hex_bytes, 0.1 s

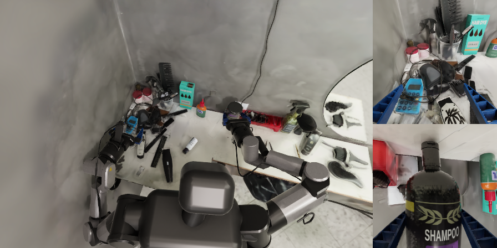R 268 957 657, -11 34 93, -99 -2 -11, 81. L -253 965 567, 31 27 91, 95 0 -32, 101. Camera 1081, 2 85 52, 100 -2 0

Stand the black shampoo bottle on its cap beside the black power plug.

8107F88028028028079A0800800800800800800000
